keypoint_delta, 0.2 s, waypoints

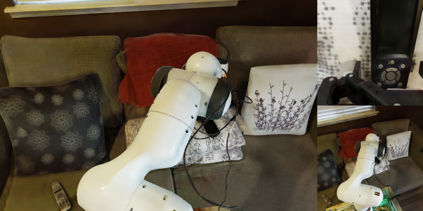R 232 1079 816, -3 99 -13, -97 -7 -23, 87. Camera 1260, 0 77 64, 100 0 0

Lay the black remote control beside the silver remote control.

R500501501462498490539503509
